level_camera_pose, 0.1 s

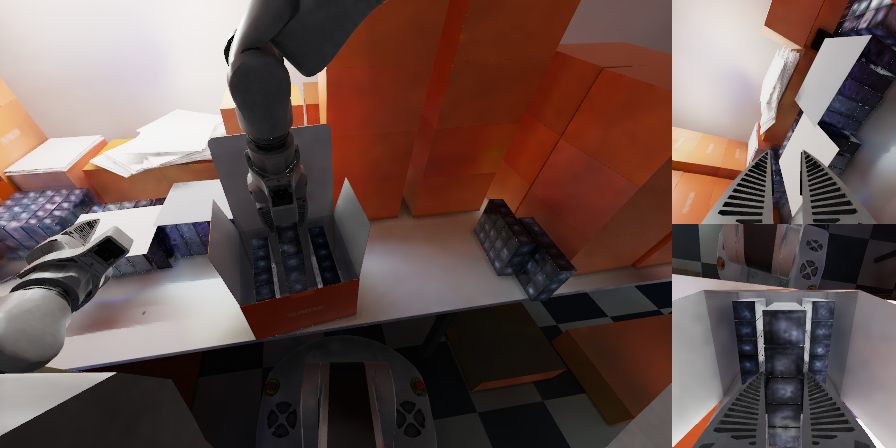R -111 421 421, -6 98 21, -96 0 -27, 48. L -479 398 385, -41 34 85, 45 88 -14, 36. Base. Head 0 44. Camera 682, 0 70 71, 100 1 0
R472605355494598521404500473048 L380600346459534585545588486036 B500500500 E500500

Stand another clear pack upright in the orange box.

R472612355494598521404500473037 L380599346459534585545588486036
